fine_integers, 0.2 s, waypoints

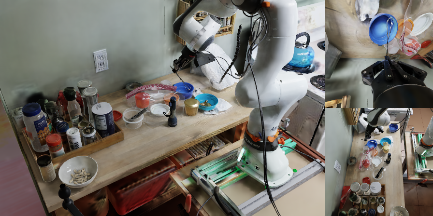R 582 -1 129, 42 31 -85, -29 94 20, 5. Camera -549 781 915, 68 -42 -60, -53 -85 0
58220,-85,12906,-3216,26211,3644,454

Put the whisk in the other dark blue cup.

58887,-244,10469,-3121,26092,3338,0
